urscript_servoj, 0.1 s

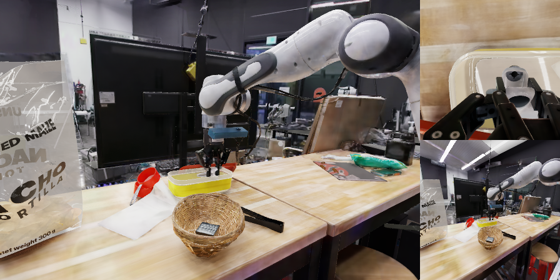R joints 9 19 -1 -99 0 117 15, 633 93 70, -3 -1 -100, 13 99 -1, 32. Camera -32 604 345, 79 -58 -18, -59 -81 4
servoj([0.1589, 0.3253, -0.0133, -1.7300, 0.0028, 2.0416, 0.2666])
rq_move(163)

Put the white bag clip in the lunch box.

servoj([0.1549, 0.3373, -0.0116, -1.7786, 0.0041, 2.1258, 0.2463])
rq_move(255)
